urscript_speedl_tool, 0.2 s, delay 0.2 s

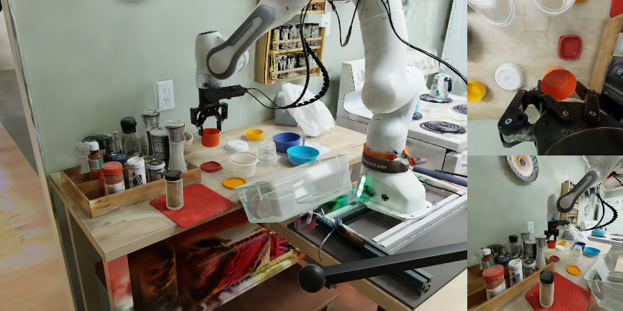R -85 468 1317, 0 100 0, -82 0 -58, 73. Camera 572, 0 39 92, 100 0 0

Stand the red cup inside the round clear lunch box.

speedl(in_tool([0.000, 0.000, 0.000, 0.00, 0.00, 0.00]), a=5)
rq_move(161)
